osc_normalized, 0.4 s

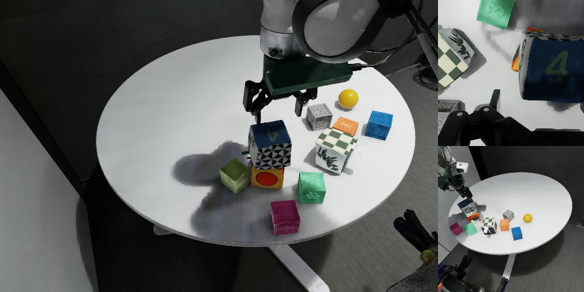R 551 263 181, 3 -1 -100, 23 97 0, 84. Camera 144 553 604, 66 -24 -71, -41 -91 -8

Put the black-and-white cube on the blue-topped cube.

[-0.065, -0.326, -0.010, 0.005, 0.013, 0.294, -1.00]
